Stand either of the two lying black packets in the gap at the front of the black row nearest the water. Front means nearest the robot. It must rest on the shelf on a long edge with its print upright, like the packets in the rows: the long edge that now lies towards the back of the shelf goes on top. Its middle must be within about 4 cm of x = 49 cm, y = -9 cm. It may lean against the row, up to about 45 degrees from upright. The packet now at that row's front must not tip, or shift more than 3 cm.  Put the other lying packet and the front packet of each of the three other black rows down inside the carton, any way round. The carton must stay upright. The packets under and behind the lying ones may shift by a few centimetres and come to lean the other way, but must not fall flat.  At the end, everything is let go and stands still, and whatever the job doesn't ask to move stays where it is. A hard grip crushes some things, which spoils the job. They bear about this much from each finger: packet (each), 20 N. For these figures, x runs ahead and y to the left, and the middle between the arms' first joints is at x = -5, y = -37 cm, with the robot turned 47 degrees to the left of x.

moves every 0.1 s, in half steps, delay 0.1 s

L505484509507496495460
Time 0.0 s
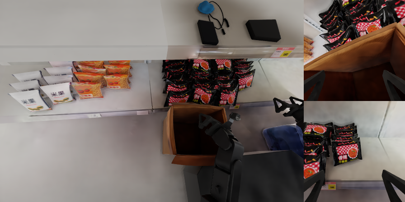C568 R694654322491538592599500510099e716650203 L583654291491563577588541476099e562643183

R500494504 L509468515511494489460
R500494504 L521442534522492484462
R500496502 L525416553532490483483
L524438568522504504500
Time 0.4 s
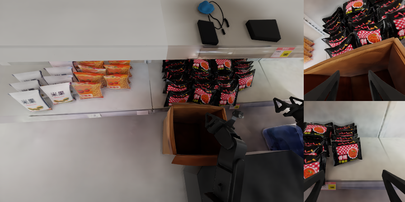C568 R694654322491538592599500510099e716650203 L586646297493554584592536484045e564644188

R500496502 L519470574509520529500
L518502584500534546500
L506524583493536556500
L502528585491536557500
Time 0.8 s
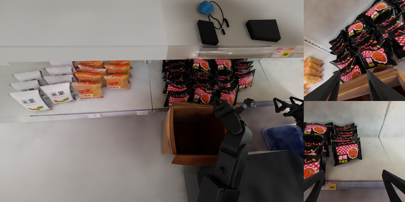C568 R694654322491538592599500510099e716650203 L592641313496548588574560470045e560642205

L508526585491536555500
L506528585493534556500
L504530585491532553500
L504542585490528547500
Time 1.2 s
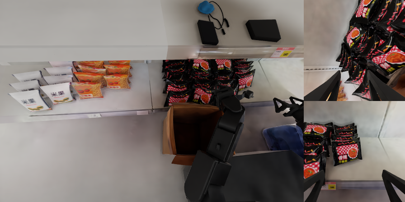C568 R694654322491538592599500510099e716650203 L596645331501550586535581453045e552633226

L504546589492526539500
L506564587491520529500
L508574587492516523500
L514576582490514517500
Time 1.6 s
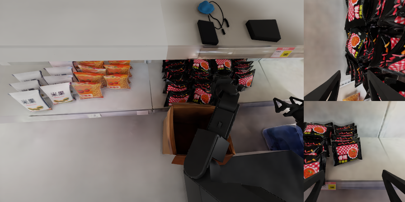C568 R694654322491538592599500510099e716650203 L598653349504552585506585448045e553624244

L519570576491512513500
L505552555493506511500
L495540534493500509500
L493524513
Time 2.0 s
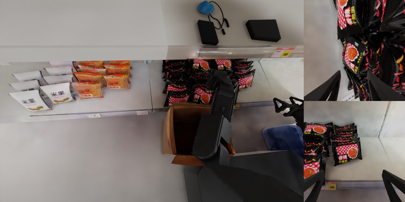C568 R694654322491538592599500510099e716650203 L601662361507555583496583445045e559620255

L498514504
hold
hold
hold
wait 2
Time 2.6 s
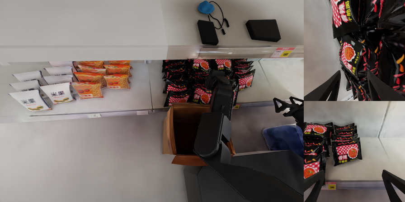C568 R694654322491538592599500510099e716650203 L601663361506556582496583444045e560619257

hold
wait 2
Le485478511
Le474454526
L490498499501502506500e467438531
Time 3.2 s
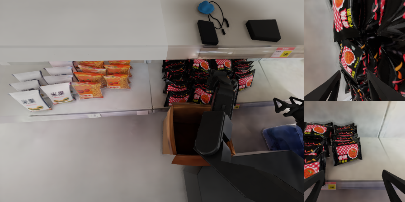C568 R694654322491538592599500510099e716650203 L607663362509555583496583445046e560615259

L466502499e463432531
L474506498e475428536
L490500501e488424543
L490496501e496418548
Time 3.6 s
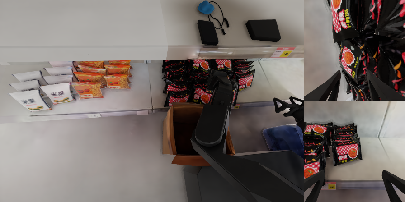C568 R694654322491538592599500510099e716650203 L606663361509556582495583444046e557605265

L476500500e498414546
L472506497498494502500e506414547
L478506498
L482500502
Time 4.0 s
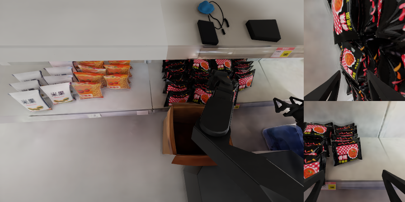C568 R694654322491538592599500510099e716650203 L605663361509556582493583444046e557597270

L482500502500494498500e506458523
L482504500500494498500e506460523
L478498502
L478500502500492498500
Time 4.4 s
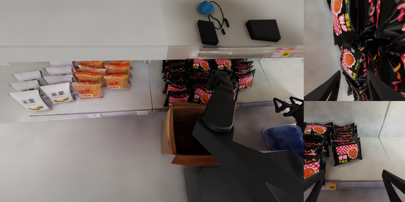C568 R694654322491538592599500510099e716650203 L605663361509556582494583445046e558594272

L480502500500492498500
L482504500
L486510495
L493510493
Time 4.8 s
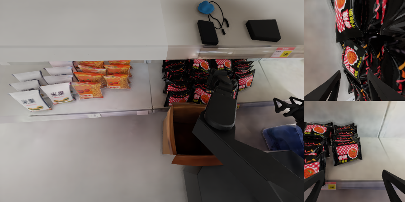C568 R694654322491538592599500510099e716650203 L603663362508555583495583445046e558592273

L496504498
hold
hold
hold
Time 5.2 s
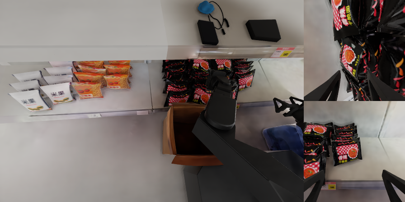C568 R694654322491538592599500510099e716650203 L602663361507555583496583445046e558592273

hold
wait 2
L501506506
L501514512
L496526524498498502500
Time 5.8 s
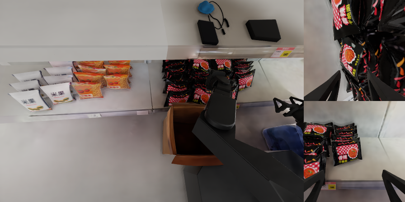C568 R694654322491538592599500510099e716650203 L600664363506555583496583445046e559592274

L505534529
L516530524496500500500
L509530515
L500526502
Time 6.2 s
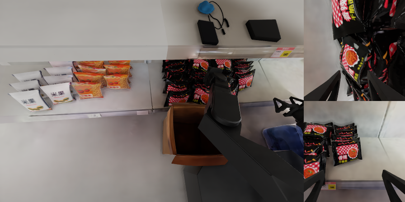C568 R694654322491538592599500510099e716650203 L600666369506555583497583445046e564593276

L501520494
L509516491
L511514491
L511514491
L511514491
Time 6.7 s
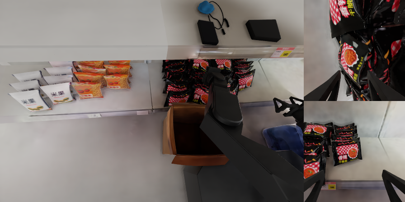C568 R694654322491538592599500510099e716650203 L599668369505555583497583445046e565594276

L511510495
L510506497
L508500501
hold
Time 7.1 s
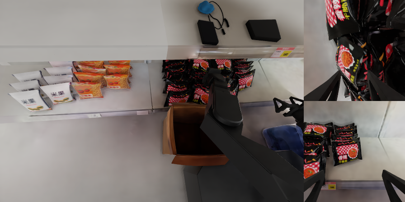C568 R694654322491538592599500510099e716650203 L601669368506556582496583444046e566594276

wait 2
L502504502
L504508502
L507512507
L509514511500502500500
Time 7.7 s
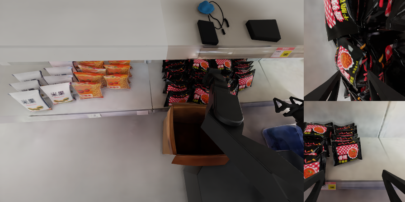C568 R694654322491538592599500510099e716650203 L601670369506557582496582443046e568595277

L504512518
L498512522
L492512521
L492512521504498504500
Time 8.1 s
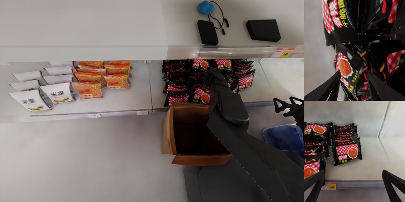C568 R694654322491538592599500510099e716650203 L603672373507556582496583444046e575596278

L494512522
L494514520504498502500
L495512514
L493514507
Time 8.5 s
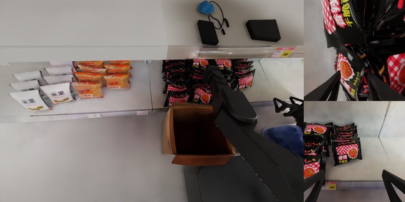C568 R694654322491538592599500510099e716650203 L603673377507554584496584446046e582598280

L496510502500500502495
L496510498500498502495
L496508496500500500493
L498504498500500500493
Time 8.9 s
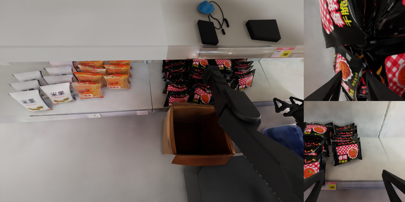C568 R694654322491538592599500510099e716650203 L603674378506555583496584445038e584598280

L496504498502500500493
L498500500502500500493
L498500500500500502493
L498498502500500502493
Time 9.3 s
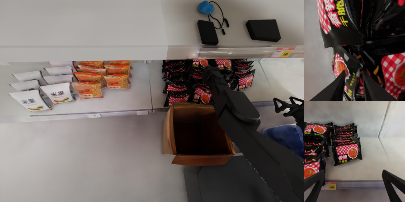C568 R694654322491538592599500510099e716650203 L603675377506554584496584446026e585599280

L498496504502500500493
L498496502502500500493
L498498502500500500493
L500498502500500500493
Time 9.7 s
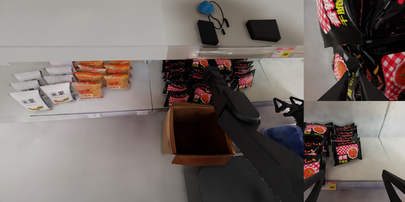C568 R694654322491538592599500510099e716650203 L603675377506554584496584446015e585599280

L498498502500500500494
L500500500500500500495
hold
hold
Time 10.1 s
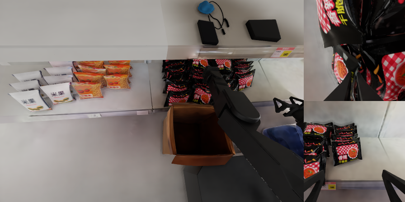C568 R694654322491538592599500510099e716650203 L603675377506554584496584446008e584599280

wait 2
L498496500
L496494500
L496494498
L502488498
L496486498
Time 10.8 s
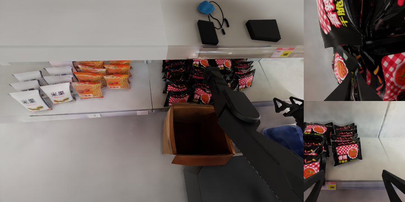C568 R694654322491538592599500510099e716650203 L603674377506554584496584446008e583598280

L492484499
L486478501
L482474500
L478466500
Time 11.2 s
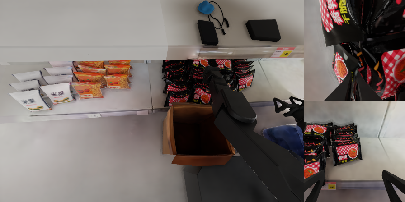C568 R694654322491538592599500510099e716650203 L601672376506555584495584446007e579597279

L476462498
L484464499
L490470497
L498482498
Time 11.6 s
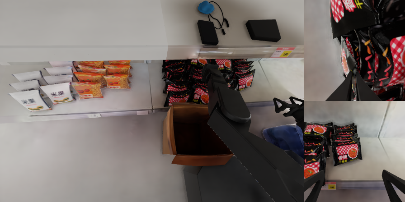C568 R694654322491538592599500510099e716650203 L598667376506554584495584446006e572594279

L500488500
L500492500
L500492500
L500492500
L498492502
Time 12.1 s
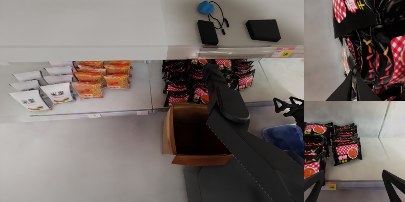C568 R694654322491538592599500510099e716650203 L598667375507554584495584446006e571593279

L496494502
L496496502
hold
hold
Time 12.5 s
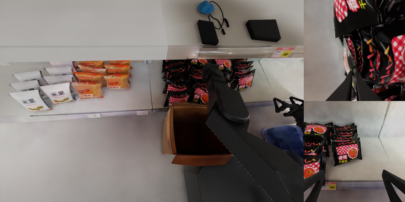C568 R694654322491538592599500510099e716650203 L598666376507554584495584446006e571593278

hold
L500504498
L500510498
L501520494
L503530490
L503536486
L500540482
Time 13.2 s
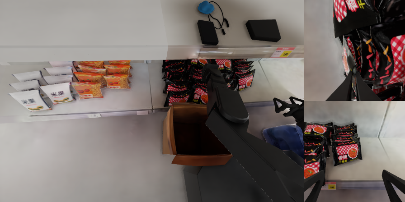C568 R694654322491538592599500510099e716650203 L597668375507554584496584446006e570594278

L502530478
L505522472
L515508467498502500539
L511500465498502500539
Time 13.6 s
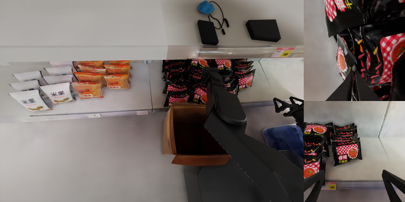C568 R694654322491538592599500510099e716650203 L598670371505554584496584446020e568595277

L509484469498502500524
L515468473498502500505
L518466480
L517466488
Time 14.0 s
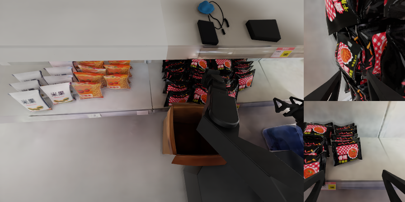C568 R694654322491538592599500510099e716650203 L598665366505555583496584445043e562593275

L511488491
L507500495
L504502498
L504502498
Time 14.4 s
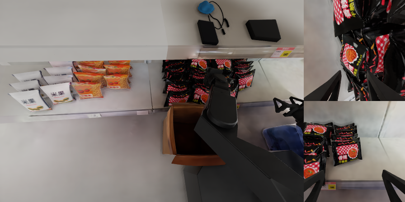C568 R694654322491538592599500510099e716650203 L599663365506555583496584445043e560592274

L504502498
hold
L502502498
L502504498
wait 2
L504508504498502498500
L505514509
L499528516
L504540518498502502500
L513540513
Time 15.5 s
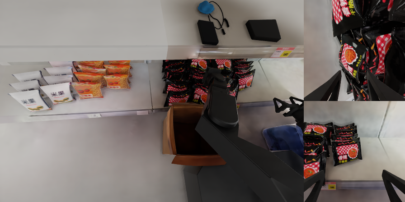C568 R694654322491538592599500510099e716650203 L599667367508556582496583444043e562593275

L503530512
L493518507
L492514501
L500510498
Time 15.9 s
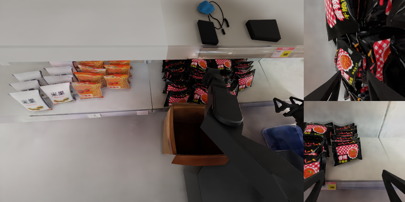C568 R694654322491538592599500510099e716650203 L600670369508556582496583444043e566595276

L500510498
L500510498
L500510498
L502506498
L506504499
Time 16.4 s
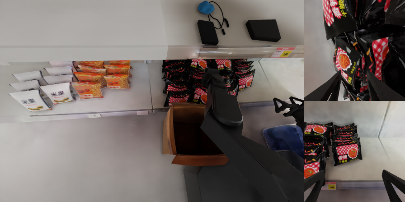C568 R694654322491538592599500510099e716650203 L599671369507557582496582444043e567595276

L504502500
hold
hold
hold
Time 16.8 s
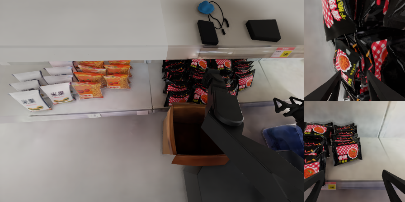C568 R694654322491538592599500510099e716650203 L600671369508557582495582444043e568595276

hold
L500504504
L503506508502502500500
L505510514
L506516519
L502514524
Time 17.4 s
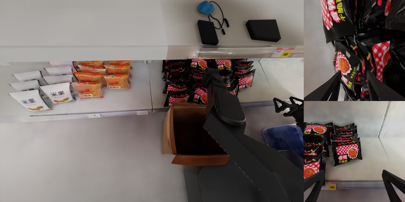C568 R694654322491538592599500510099e716650203 L601672372509556583495583445043e572596277

L498512524502498502500
L496512522504498502500
L496514522504498500500
L494512518
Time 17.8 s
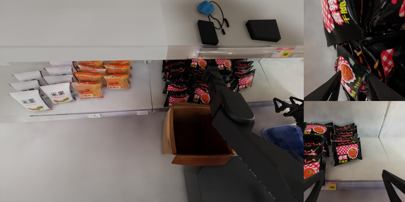C568 R694654322491538592599500510099e716650203 L602673377510553584495585447043e580598279

L493512511502496502500
L493508505
L494508499
L494506497498498500495
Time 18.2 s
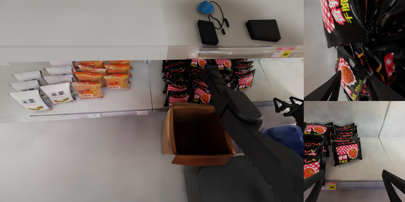C568 R694654322491538592599500510099e716650203 L602674379509552585494586448043e586599280

L494506495498498500495
L494504497498500500493
L496504498498500500493
L494502499500498500493
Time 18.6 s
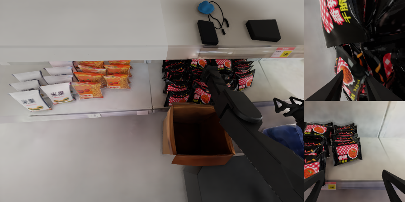C568 R694654322491538592599500510099e716650203 L602674379509552585494585448033e587599280

L494502499500498500493
L496500500500500500493
L498498502500500500493
L500498502500500500493
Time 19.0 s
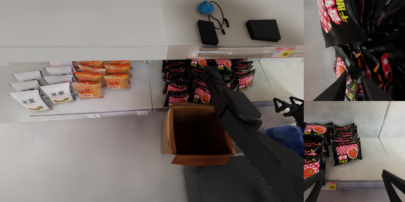C568 R694654322491538592599500510099e716650203 L602675379509552585494585448022e587599280

L498496502500500500493
L498498502500500500493
L504498500500500500493
L502498500500500500494
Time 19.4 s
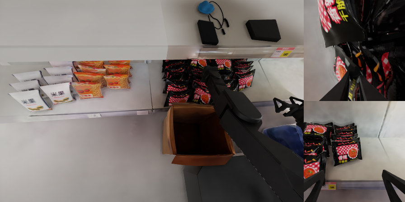C568 R694654322491538592599500510099e716650203 L602675379509552585494585448014e587599280

L502498500500500500495
L504500500500500500495
L502502500500500500495
L500498500500500500506
